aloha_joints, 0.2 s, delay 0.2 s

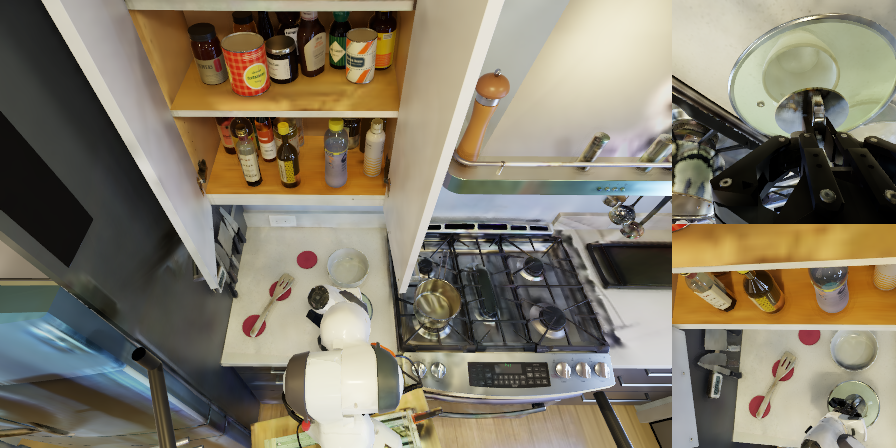R joints -36 -9 25 -159 -58 166 95, 433 -87 143, 28 -34 -90, 78 63 0, 14. Camera -122 61 1407, 59 -11 -80, -18 -98 0
[-0.626, -0.156, 0.430, -2.770, -1.012, 2.891, 1.654, 0.16]

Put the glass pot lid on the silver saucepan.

[-0.616, -0.230, 0.414, -2.818, -1.005, 2.910, 1.620, 0.00]
